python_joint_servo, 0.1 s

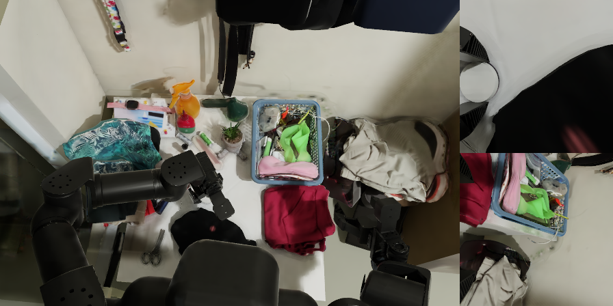R joints 24 -15 -30 -152 -8 72 39, 369 -328 165, 77 25 -59, 28 -96 -4, 94. L joints -67 36 -95 -104 -27 18 -76, 391 82 9, 3 3 -100, -57 82 0, 49. Camera 31 -3 1218, 39 2 -92, 9 -100 2
right.servo_j([0.419, -0.263, -0.520, -2.656, -0.139, 1.253, 0.688])
right.gripper.move(0.094)
left.servo_j([-1.173, 0.630, -1.666, -1.818, -0.463, 0.306, -1.327])
left.gripper.move(0.049)

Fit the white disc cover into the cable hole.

left.servo_j([-1.174, 0.630, -1.666, -1.816, -0.462, 0.305, -1.327])
left.gripper.move(0.046)
